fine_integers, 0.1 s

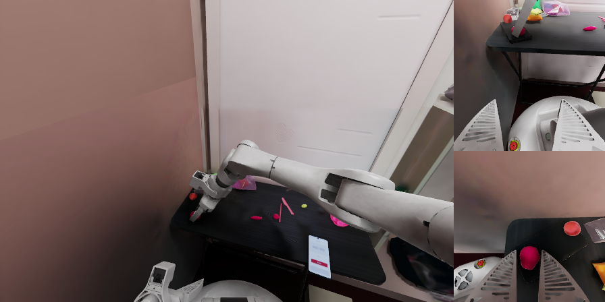R 407 152 33, 16 48 -86, 95 -32 0, 44. L 188 168 -22, 69 -15 -71, -21 -98 0, 119. Base. Camera -121 24 645, 86 0 -50, -1 -100 0
40656,15186,3274,-22483,-16172,-6058,4366,18820,16774,-2227,28168,-3011,11618,11893,0,0,0

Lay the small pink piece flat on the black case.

40507,15193,3461,-22490,-16209,-6039,4416,18820,16775,-2230,28168,-3004,11606,11893,-4,-6,-1
